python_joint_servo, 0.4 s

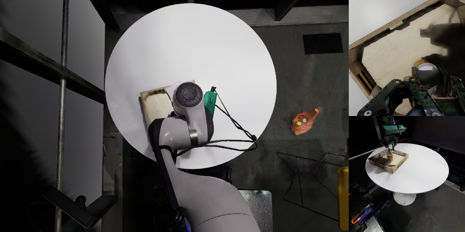R joints 14 18 -2 -119 1 135 -65, 570 122 129, 0 -1 -100, -97 24 0, 38. Camera 453 158 910, 14 0 -99, 1 -100 0
arm.servo_j([0.241, 0.307, -0.030, -2.085, 0.024, 2.365, -1.131])
arm.gripper.move(0.038)

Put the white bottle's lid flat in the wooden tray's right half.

arm.servo_j([0.193, 0.327, -0.037, -2.189, 0.036, 2.490, -1.194])
arm.gripper.move(0.000)
